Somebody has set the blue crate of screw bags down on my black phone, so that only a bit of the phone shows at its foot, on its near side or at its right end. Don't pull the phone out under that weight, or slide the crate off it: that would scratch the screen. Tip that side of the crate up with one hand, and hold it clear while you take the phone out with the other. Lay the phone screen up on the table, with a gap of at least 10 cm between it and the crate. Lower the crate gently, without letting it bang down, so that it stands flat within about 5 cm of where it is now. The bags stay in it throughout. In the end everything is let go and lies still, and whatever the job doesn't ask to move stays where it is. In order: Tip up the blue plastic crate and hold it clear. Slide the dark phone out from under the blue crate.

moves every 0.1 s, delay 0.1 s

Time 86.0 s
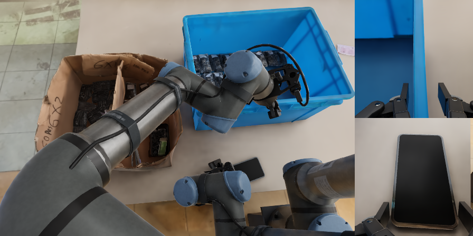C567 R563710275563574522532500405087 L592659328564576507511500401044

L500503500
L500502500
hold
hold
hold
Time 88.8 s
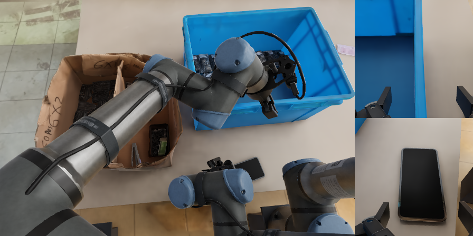C567 R559697274563574522532500405087 L584649327563577507511500401082

L497496499501500500505
L497497500
L498497500
L498495500
L498495500
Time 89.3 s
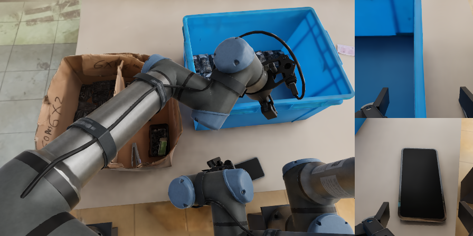C567 R559697274563574522532500405087 L583648327563577507511500401088

L497495500
L498496500
L498496500
L499498499
L499498500
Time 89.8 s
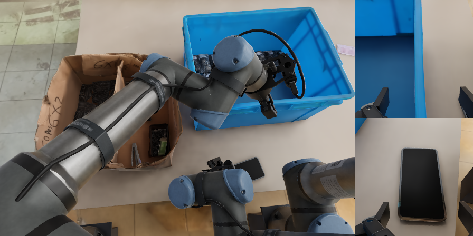C567 R559697274563574522532500405087 L582647327563577507511500401088

L499498500
hold
hold
hold
hold
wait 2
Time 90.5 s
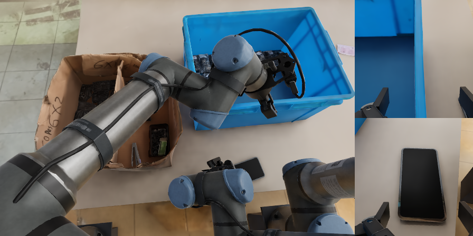C567 R559697274563574522532500405087 L582647327564577507511500401088

hold
hold
hold
hold
hold
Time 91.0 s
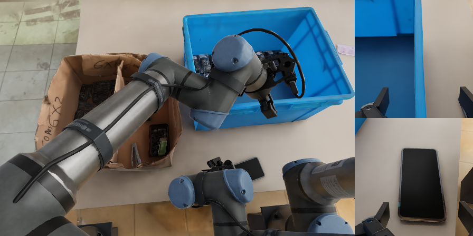C567 R559697274563574522532500405087 L582647327563577507511500401088

hold
hold
hold
hold
hold
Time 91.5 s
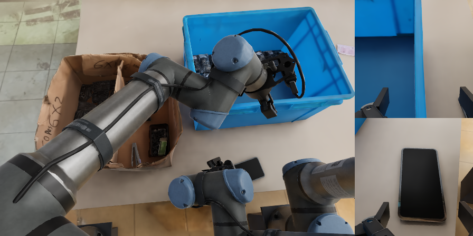C567 R559697274563574522532500405087 L582647327563577507511500401088

done
